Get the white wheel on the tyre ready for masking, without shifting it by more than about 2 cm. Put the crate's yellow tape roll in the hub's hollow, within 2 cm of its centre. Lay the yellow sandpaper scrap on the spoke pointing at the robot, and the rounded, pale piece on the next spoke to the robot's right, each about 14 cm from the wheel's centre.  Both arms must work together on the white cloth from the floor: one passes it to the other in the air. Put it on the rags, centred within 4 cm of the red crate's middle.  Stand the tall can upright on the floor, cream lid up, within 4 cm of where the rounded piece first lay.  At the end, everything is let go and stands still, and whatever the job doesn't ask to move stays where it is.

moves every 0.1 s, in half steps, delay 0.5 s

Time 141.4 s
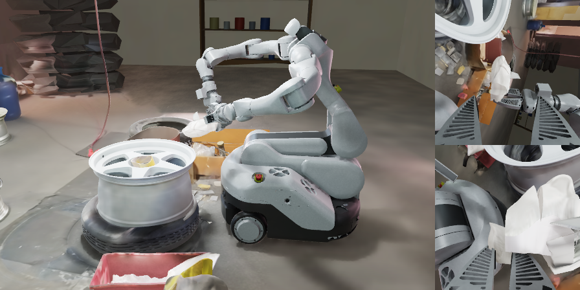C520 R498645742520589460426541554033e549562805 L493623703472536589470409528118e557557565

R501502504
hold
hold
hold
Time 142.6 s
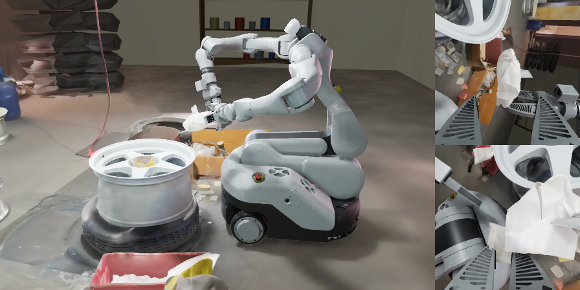C520 R499638733520590460426540554033e544557802 L493623703472536589470409528118e557557565

hold
hold
hold
hold
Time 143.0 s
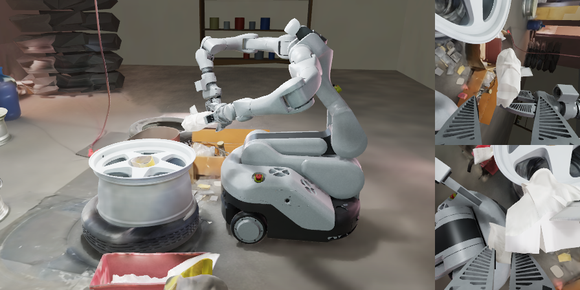C520 R499638733520590460426540554033e544557802 L493623703472536589470409528118e557557565

hold
hold
hold
R499500504500490500500 L495504509502504498500
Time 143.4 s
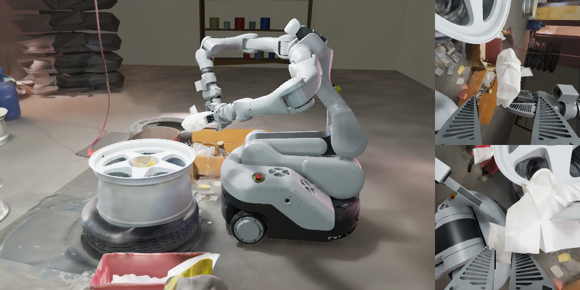C520 R499638733520590460426540554033e544557802 L493623703472536589470409528118e557557565

R497500507500482500500 L490506518503508495500
R490492499498486502500 L478484515504506501500e510574503
R490492499498486502500e492462497 L478482515505506503500e511572508
R492496503498482502500e491456495 L488498516506506497500
R483484496497484505500 L488496516504506497500
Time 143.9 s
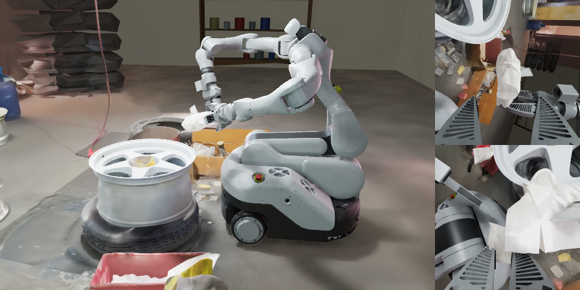C520 R499639734522590462425540552033e544556802 L495626703474537589468410528118e558560565

R484488498499486504500 L486494512504506499500
R492496501498486502500 L488496512504506499500e492544517
R494498501498486500504e491472491 L488496512502506500500e490542518
R494498501498488500500e491468491 L490494512502506500500
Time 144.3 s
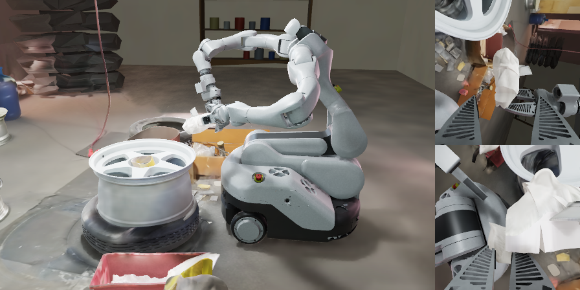C520 R499640736526589464420541544033e542552801 L492626706479535591468409528118e558572566

R487488496499488504500 L492496511502506498500
R493492495498490502500 L491496509
R496498499500490500500 L491496507502504500500
R496498501500490500500 L495500507
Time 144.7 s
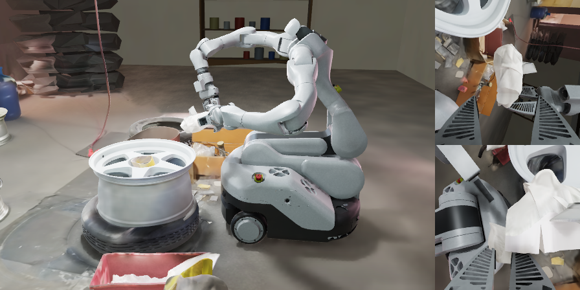C520 R498640737530589466416541536033e541548800 L490626708483534592468409528118e556579568

R496498499498492502500e495476495 L493498507502504500500
R498500500498492502500e497472494 L495500507
R491492495498494502500 L495496505502502500500
R493492495498494500500 L497498505502504498500e496518511
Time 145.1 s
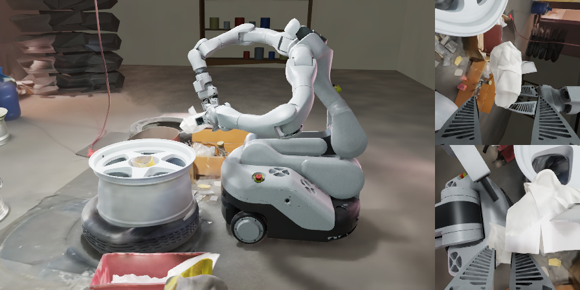C520 R497638738531590468414541530032e539544799 L489626710487534593468410528118e554583571

R499498496498494500500 L497500507e494520513
R496500499498492502500 L493496509502502500500
R498500500498492500500e495476491 L493498507502504500500
R498500500500492500500e492470489 L495500507
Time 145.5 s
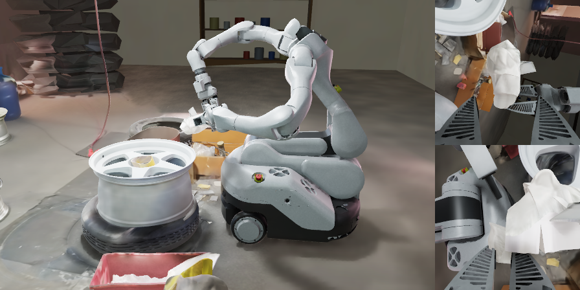C520 R496639739532590470412540526032e538541798 L488626711489533594468409528118e552585572

R487492496499490504500 L493496507502504500500
R493494495498492502500 L495498507
L494498503
hold
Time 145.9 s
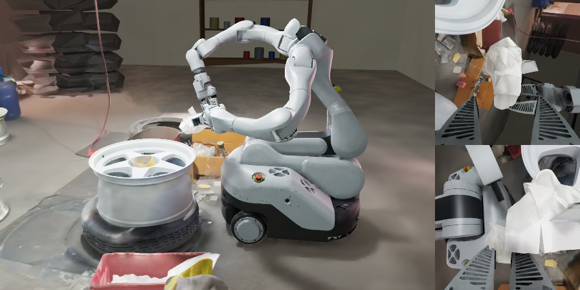C520 R497639739535589471412542522032e537540797 L488627712492532594468410528118e550588574

hold
hold
hold
hold
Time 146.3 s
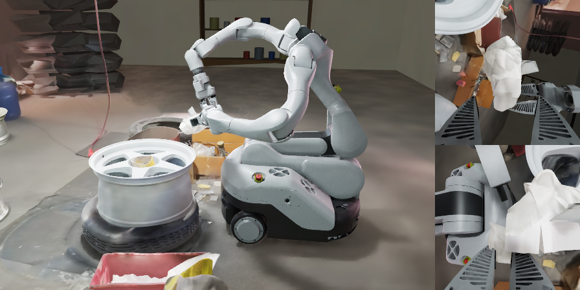C520 R496638739535590472410540518032e537537795 L486627713493532595468409528118e548589576

hold
L499506518
L499512536
L493512546
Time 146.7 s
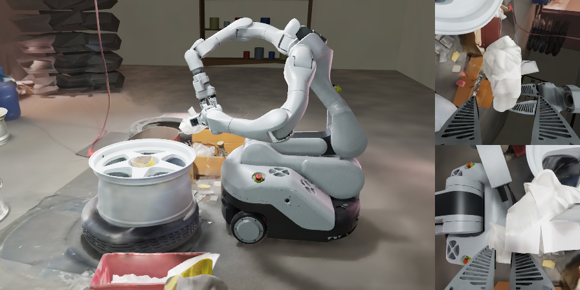C520 R496638739535590472410540518032e536537795 L486627713493532595468409528118e548590577

L491512546500500500500
L492506525
L491504522
L492510525
L494510527
L492504515
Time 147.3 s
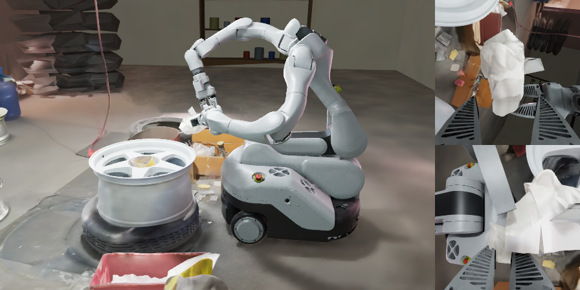C520 R496638739535590472410540518032e536537795 L487629722495532595468410528118e546593580

L494504513
L494508513
L494508513
L494506511
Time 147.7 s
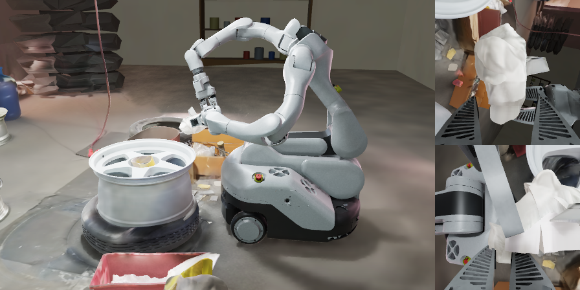C520 R496638739535590472410540518032e536537795 L487631726495531595468410528118e544596584

L493504509
L493506509
L496506511
L495504507
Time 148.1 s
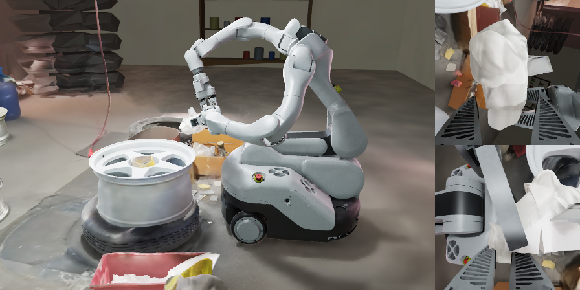C520 R496638739535590472410540518032e536537795 L486631729495531595468410528118e543598586

L494504503500498500493
L496504499500498500493
L496502499500500500487
L496500499500500500487
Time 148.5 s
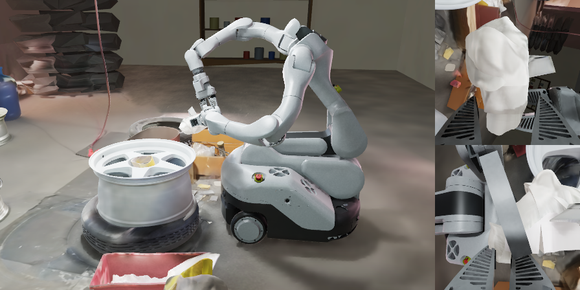C520 R496638739535590472410540518032e536537795 L486632731495531595468410528118e542599587

L496498501500500500487
L498496500502500500487
L498496500502500500487
L500498500500500500487
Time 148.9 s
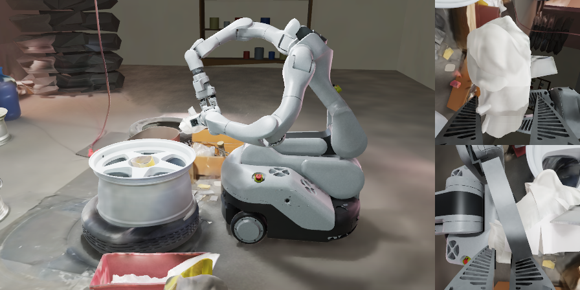C520 R496638739535590472410540518032e536537795 L486633732495532595468410528107e542599588

L500502500500500500487
L500502500500500500487
L500504498498500500487
L500506498498500500487
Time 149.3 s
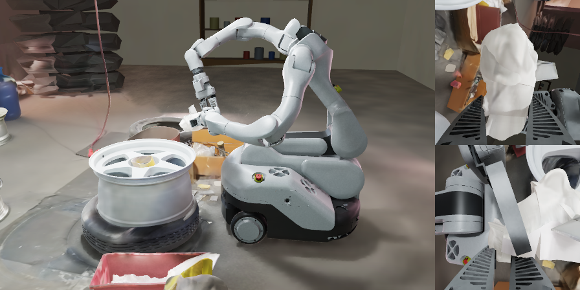C520 R495638739534590472410540518032e536537795 L486633732495531595468410528086e542599588

L502506498498500500493
L502506498498500500493
L502506498498500500493
L500506498
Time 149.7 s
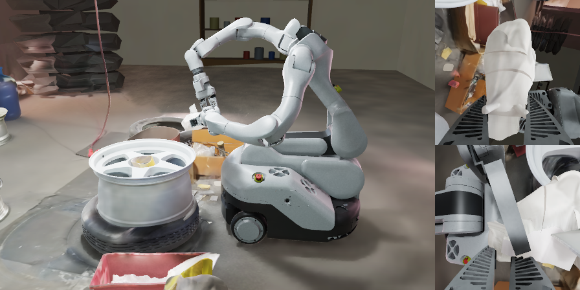C520 R496638739535590472410540518031e536537795 L486632732494530595468409527080e542599588

L500506498
L500506498
L502506498
L500506498
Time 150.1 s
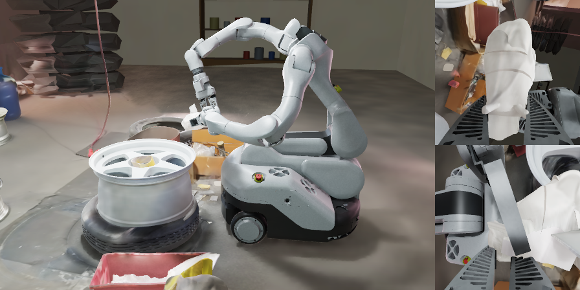C520 R496638739535590472410540518031e536537795 L486632732494531595468409527080e542599588

L500506498
L500504498
L500504498
R500500500 L502506498
R500502502 L502506498
R501504504 L500506498
R501506506 L500506500
R501506508e499480496 L502504500
R501506508e499476494
R494498503500498502504
R496496499 L500496502502500500487
R498498498 L500496500502500500493
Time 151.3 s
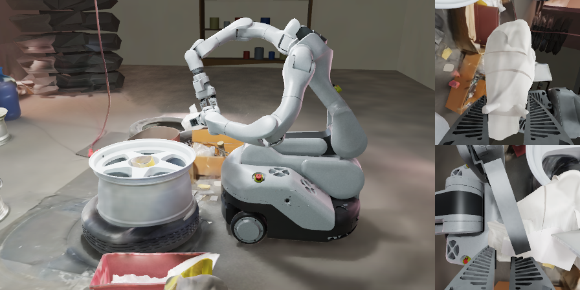C520 R496639739535590472410540518031e537536795 L485632732494531595468409527080e542599588

L500498500500500500487
L502498502500500500493
L502498502500500500493
L502498502502500500493
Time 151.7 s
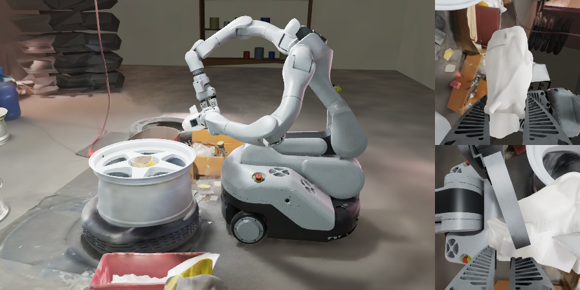C520 R496640741535590473410540518031e537534795 L485633732494531595468410528073e542599588

hold
hold
hold
hold
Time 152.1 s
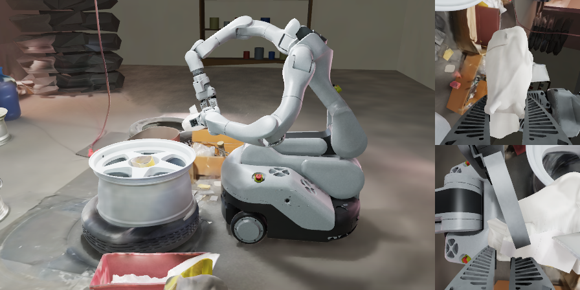C520 R496640741535590473410540518031e537534795 L485633732494532595468410528073e542599588

L504498501500502500534
L504498501500502500534
L500498500500500500521
hold
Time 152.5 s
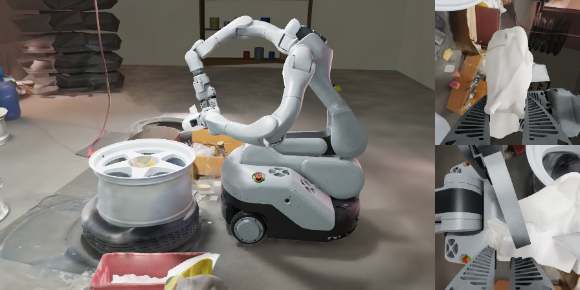C520 R496640741535590473410540518031e537534795 L485633732494531595468409528073e542599588

hold
hold
hold
L501494490
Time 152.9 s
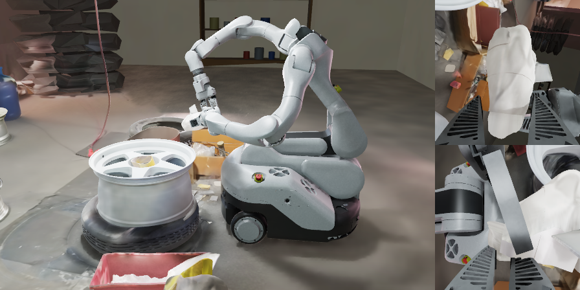C520 R496640740535590472410540517031e537534795 L486633731494531595468410528104e542599588

L501492478
L502494469
L506494471
Re497482492 L506494471
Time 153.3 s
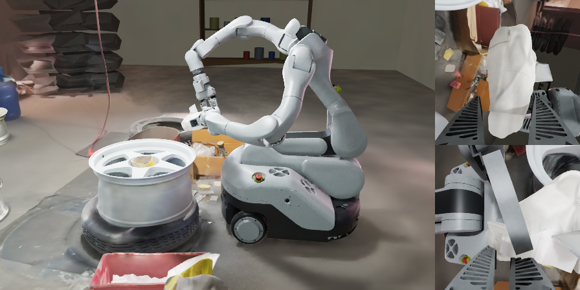C520 R496640740535590472410540517031e537534795 L486633732494531595468410528104e542599587

Re497478492 L506492471
R492494499 L506492471
L504494471
L504494471
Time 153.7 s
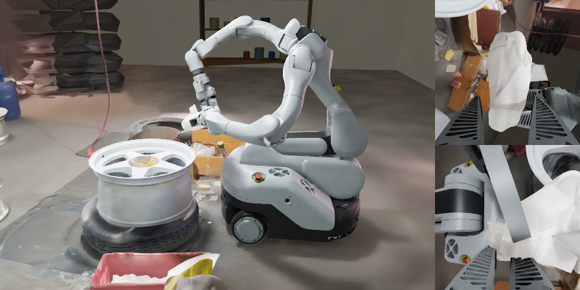C520 R496640740535589472410541517031e536533795 L485631726494531595468410528104e544596584

L504492471
Re497480492 L506492471500502502500
Re497480490 L506494471
R496496499 L504494471500502502500
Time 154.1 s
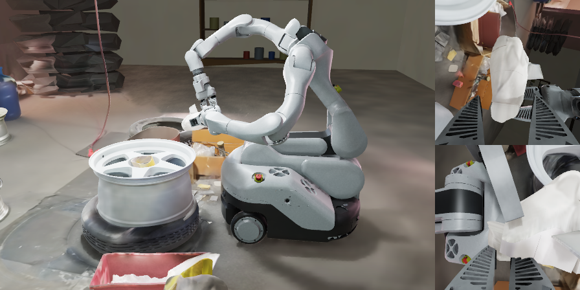C520 R496639740535590472410540517031e536531794 L486629721494531595468410528104e545594581

L504494469
L502496475498502502500
L503496477497506507500
L500490474498508512500
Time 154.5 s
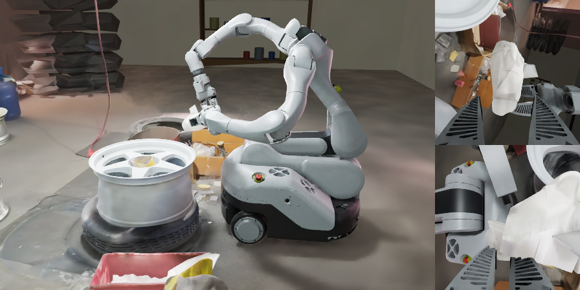C520 R496639740535590472410540517029e536530794 L486627715494531595469409528104e547590577

Re497484490 L496488470498508516500
R499502496494500503500e507484503 L495490481497514523500
R493500495491500509500 L494490489496520529500
R499504496489502510500 L493484495497522533495
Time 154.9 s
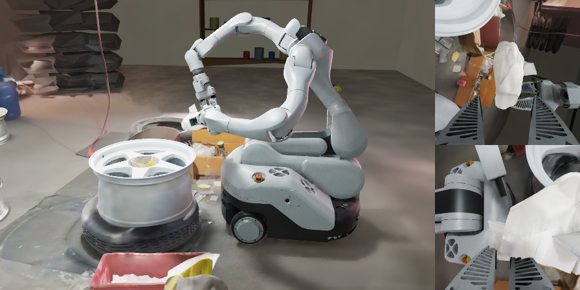C520 R496639741535590472410540517029e536529793 L487625710496532595473408529104e547587575

R501504496487500508500 L495484497497522535495
R501504496487500508500 L495482497497522535494
R502506498489502510500 L495480497497520533500e469482509
R501506496489502510500 L495482497497520533500e471476506
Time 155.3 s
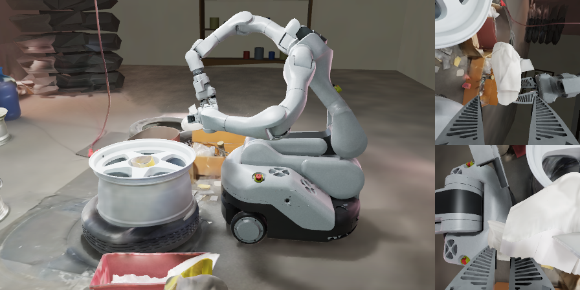C520 R495640740531590469408537516029e538528795 L487624707501534594493406534103e544585576

R501504496487500510504 L495484493495522533500
R502504498487500508500 L497484494495522533495
R502504498487500508500 L495480497497522533495
R501506496489500510500 L502484500498522531500e476468502
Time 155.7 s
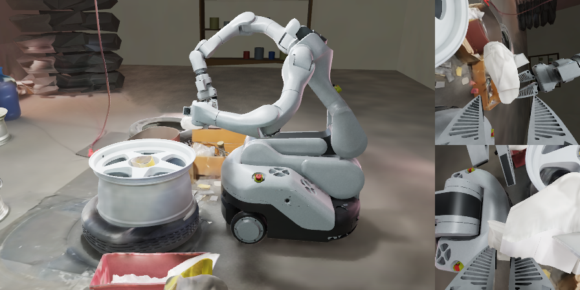C520 R495641738526589462407533513029e543529800 L486622706506537593517408535098e539585579

R501506496489502510500 L504482501498524531500e476452491
R501504496487502508500 L488480490495520535500
R501504496487500508500 L491478493495520535500
R503506493487500510500 L495482497497522535494
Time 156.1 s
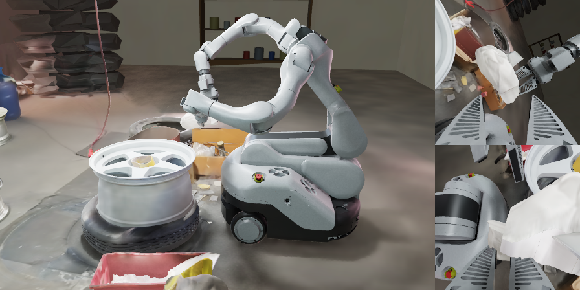C520 R494642737519587454404527510029e550532805 L486620705511543590546418534093e534581580

R505510493487500508500 L496482499497522533494e486440488
R505508495487500508500 L495482497497520533494e488434486
R503508495489502508500 L480476489495518537500
R505506495492502503500 L489486494497512523500
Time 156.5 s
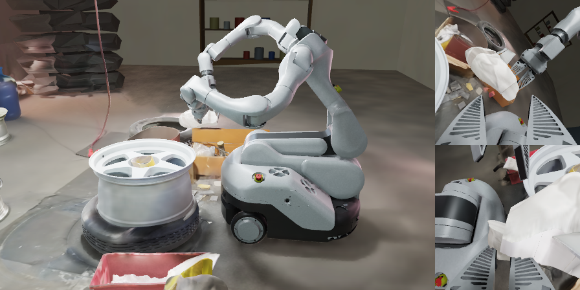C520 R494642736514584448403521509029e555535809 L485618703514548587566431528093e531575580

R505506495492500503500 L496488499499510518500
R506508497493500505500 L497492496497514523500
R506508497493500505500 L497490496497514523500
R505506495492500503500 L495490497499512520495
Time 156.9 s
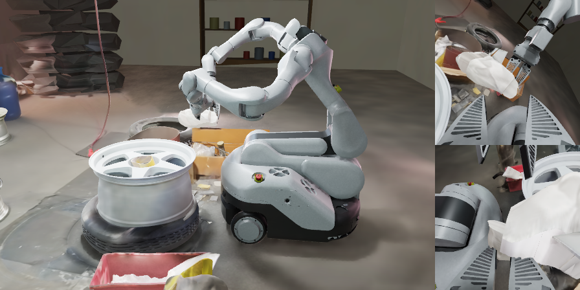C520 R493643735508581441401515507029e560538812 L485616703515554583584449518085e529567579

R505506495492500503500 L497492496499512518495
R504508499493502505500 L497492496497512519500e497476496
R504508499494502503500 L498494498498510514500e497480496
R506506497494500503500 L493490497498510516500
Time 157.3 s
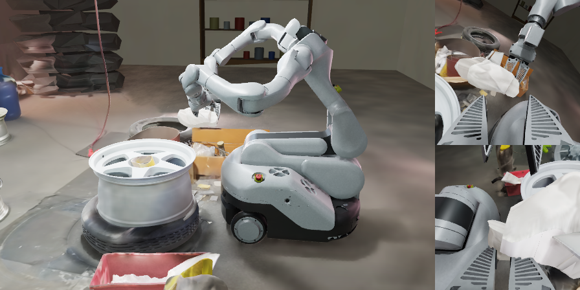C520 R493643735505578438401511507029e564541813 L485614702514557581591461511085e528563578

R505506495492500503500 L495492497497512519500
R504508497492500503500 L497490496497512521500
R504508499494500503500 L498492498498510516500
R504508499494502503500 L497496496498510516500
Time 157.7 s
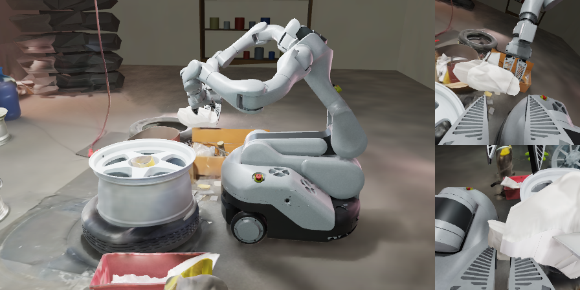C520 R493644734502575434401508506029e566543814 L484613701514560579596472504080e528560578

R504508497493502505500 L497494496499512518500
R506508497493500505500 L499494496499512518500
R506506497494500503500e502496500 L500494498498510514500
R504506499e496492499 L500498498499504506500
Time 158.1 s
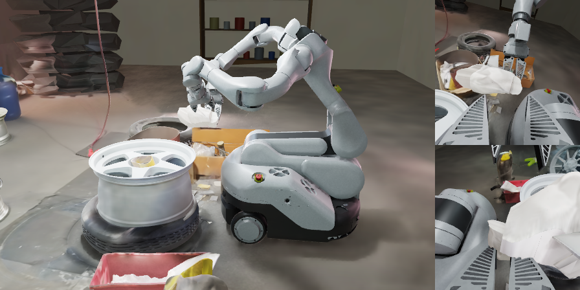C520 R493644733500573431400505505029e568545815 L484612701512563577599484497080e528558577

R498496498
R498496498
hold
hold
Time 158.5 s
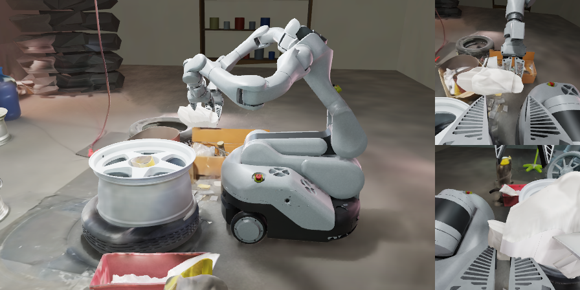C520 R494646733498570428400502506029e570547815 L483611700510565575599496490080e528557577

hold
hold
hold
L498490500
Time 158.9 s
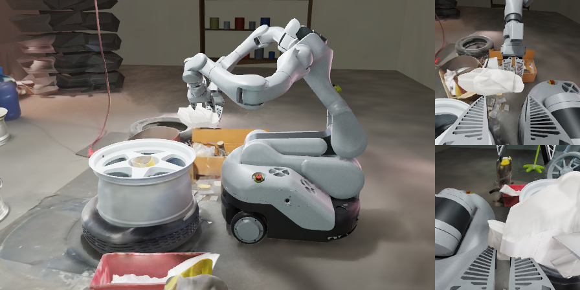C520 R493645732497569428400502506029e570546815 L483611700510565575599497490080e528556576

L494478501
L494478501
R504502501497494507500 L490474501
R506502501496486513500 L488472500
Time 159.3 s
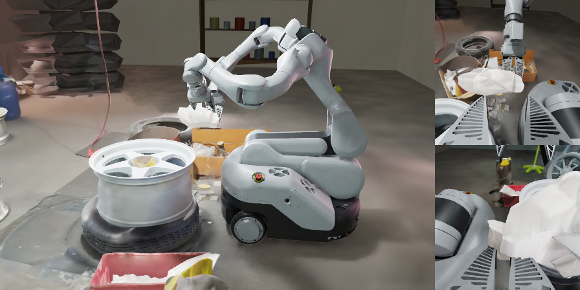C520 R493645732497569428400502506029e570546815 L483611700510565575599497490080e528556577

R508506503497488508500 L490476499
R508504501496488511500 L488480502498500502500
R512504502496484515500 L484478504
R512504502494482517500e496504499 L479480505496502503500
R510504503494484515500e492504497 L477488505e476476518
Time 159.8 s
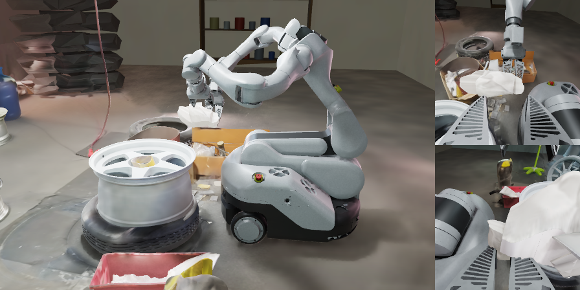C520 R493645733497568426400497501029e570547815 L482606700510565575599497489080e527555577

R510506501497488510500 L482490505498502500500e484476513
R508506501499490508500 L477484505499502504500
R506502501497490508500 L479492507497502505500
R506504501497490508500 L483496509
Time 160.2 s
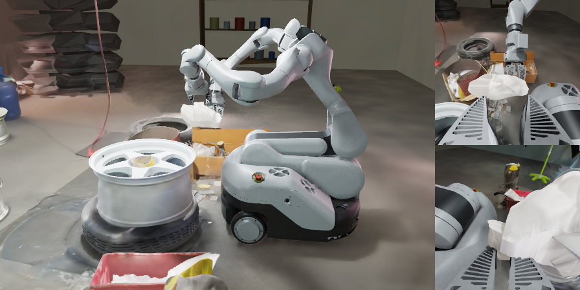C520 R494645733498565424401487492029e570549815 L479603701510566574599498488080e525553579

R508506501499492508500 L485496506496502501500
R506504501499492506500 L486498504e486480512
R504502501497492507500 L484496504498502502500e489478510
R506504501499492506500 L482490503
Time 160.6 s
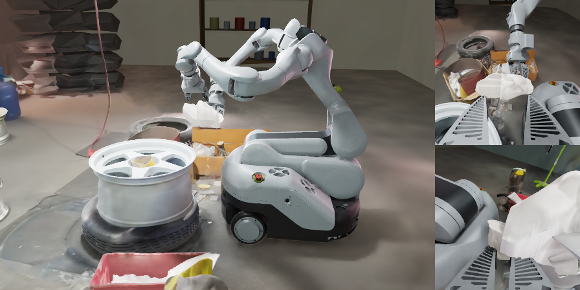C520 R495646733499563423403480485029e569550815 L476602702510568573599499487080e522550582

R508506499499494506500 L484494502498500502500
R504502499499494504500 L488500504496502503500
R506502501499494504500 L488500504
R506504499 L492498503
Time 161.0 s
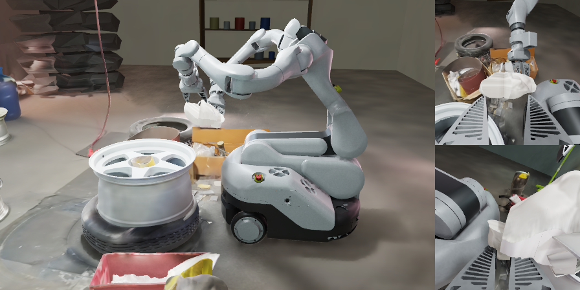C520 R496646734500562421405475480029e568551815 L474602703511569571599499485080e519548584

R504504499499496504500 L492498503e495480505
R502502502499496504500 L492500501498500500500e495476507
R504504501501496504500 L482488501
R506504501501494504500 L486492502498500502500
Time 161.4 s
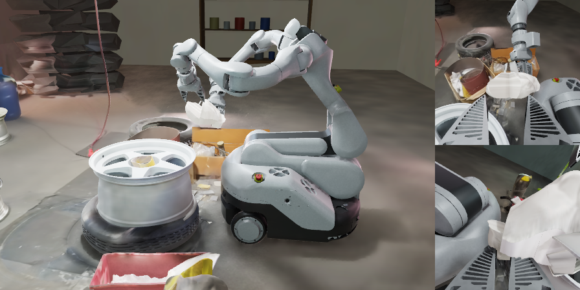C520 R496646734501561421407471477029e568552814 L472602704511570570599501485080e518546586

R504502499499494504500 L490498503
R504504499499496504500 L490500503498502502500
R506504499499496504500 L490500501
R504502501499494504500 L492498503e495478509
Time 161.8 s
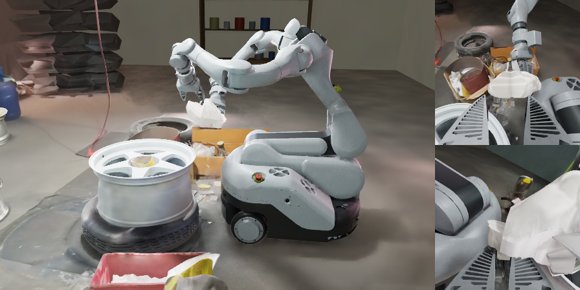C520 R497646734501561421408468475029e567553814 L470602704511571570599501485080e516544587

R504504501500494502500 L492498501498502500500e493476509
R506506499 L486488500
R506504499 L492494501
R504502499
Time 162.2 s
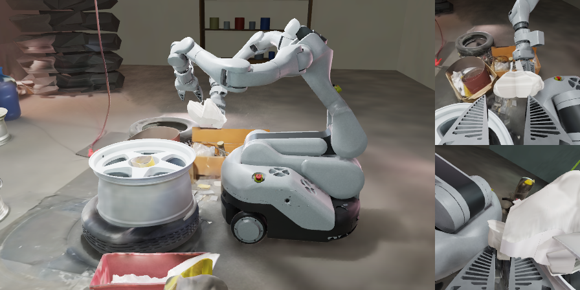C520 R497646734501560420410465473029e567554814 L469602705510572569599501484080e515543588

R504502499
hold
hold
hold
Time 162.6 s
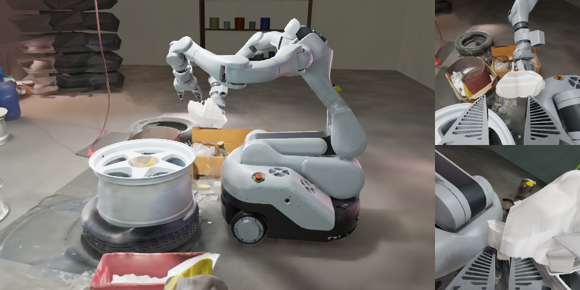C520 R497646734502559420411464471029e566554814 L468602705511572568598501483080e515541589

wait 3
R500504502499494508500 L510502497500498498500
R500506502500488516500 L518504495499496496500
R500506500501486518500 L523506493499494492500
R500504498501486518500 L521506493499496492500
R500502498499492510500 L513504494
R500502498499492508500 L514504496499496496500
R498502500500490512500 L516504496499496494500e509488491
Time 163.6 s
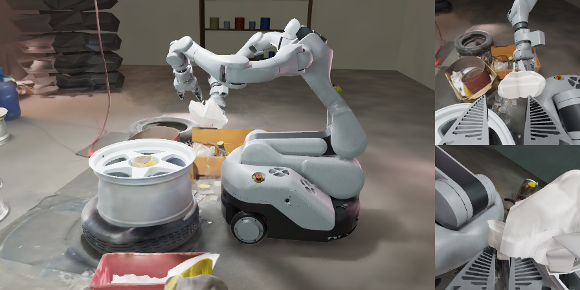C520 R497648734503561420416458465029e565555813 L470602705511572568599500484080e515541588

R500502498500490512500 L515506494499496494500e507488493
R500504500499492510500 L507496495
R500502500499492510500 L512498496500498498500
R500502500499492510500 L512502496499496496500
